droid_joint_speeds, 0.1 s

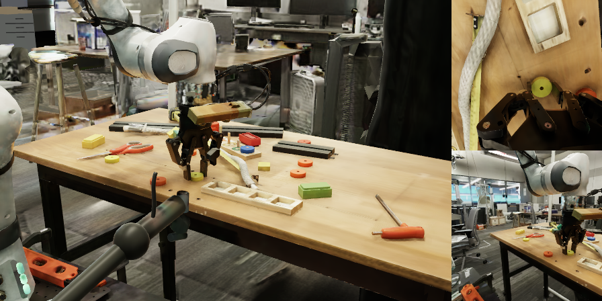R joints -13 3 1 -142 2 145 -82, 464 -95 14, 0 0 -100, -94 35 0, 36. Camera -446 -809 437, 78 54 -30, 57 -82 0

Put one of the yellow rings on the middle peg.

[0.00, -0.18, 0.00, 0.00, 0.00, -0.16, 0.00, 0.86]
